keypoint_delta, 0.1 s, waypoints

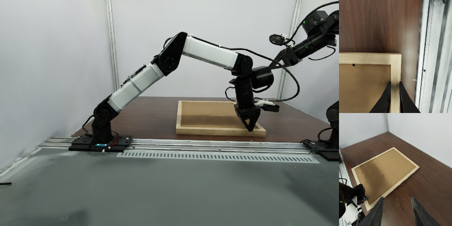R 435 50 774, -60 58 55, 68 0 73, 54. L 307 268 639, 27 96 -1, -7 0 -100, 18. Camera 303, 0 31 95, 100 0 0

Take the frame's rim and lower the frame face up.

R500500500497500497503500503 L482461503534488511532488485
